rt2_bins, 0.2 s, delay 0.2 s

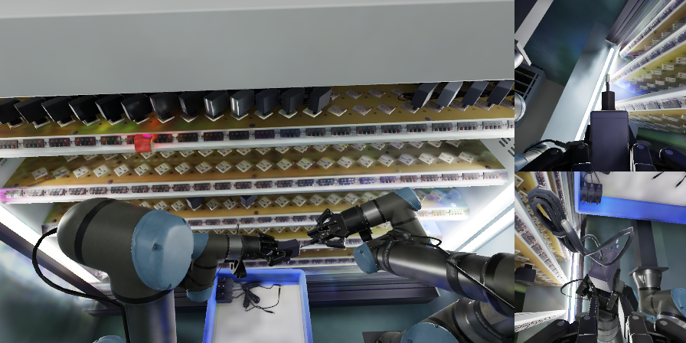R 316 -162 182, -12 86 -49, -99 -14 0, 24. L 305 -80 124, 12 -89 -44, 89 29 -34, 32. Camera -81 10 948, 67 0 -74, -3 -100 -2

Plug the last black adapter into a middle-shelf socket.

0 128 128 128 128 128 128 184 128 128 128 135 87 107 255
